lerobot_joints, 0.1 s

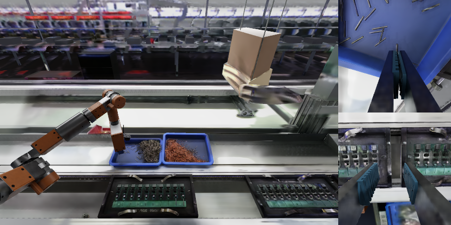R joints 134 -47 -58 -91 21 137 -34, 394 -682 111, 26 0 -96, 0 -100 0, 33. L joints -149 -87 140 -68 -45 108 23, 605 228 52, -1 1 -100, -93 -36 1, 1. Torso joints 65. Base. Camera 53 2 607, 85 -1 -53, -1 -100 0
{"right_j1.pos": 134.0, "right_j2.pos": -47.2, "right_j3.pos": -58.1, "right_j4.pos": -90.6, "right_j5.pos": 21.5, "right_j6.pos": 136.7, "right_j7.pos": -33.8, "right_grip.pos": 38, "left_j1.pos": -149.3, "left_j2.pos": -86.7, "left_j3.pos": 140.1, "left_j4.pos": -67.6, "left_j5.pos": -45.4, "left_j6.pos": 107.7, "left_j7.pos": 22.9, "left_grip.pos": 1, "t1.pos": 65.1, "forward.pos": 0.0, "left.pos": 0.0, "turn_left.pos": 0.0}

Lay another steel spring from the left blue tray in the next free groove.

{"right_j1.pos": 134.0, "right_j2.pos": -47.2, "right_j3.pos": -58.1, "right_j4.pos": -90.6, "right_j5.pos": 21.5, "right_j6.pos": 136.7, "right_j7.pos": -33.8, "right_grip.pos": 38, "left_j1.pos": -150.0, "left_j2.pos": -87.9, "left_j3.pos": 138.8, "left_j4.pos": -71.9, "left_j5.pos": -45.5, "left_j6.pos": 112.5, "left_j7.pos": 11.7, "left_grip.pos": 0, "t1.pos": 65.1, "forward.pos": 0.0, "left.pos": 0.0, "turn_left.pos": 0.0}
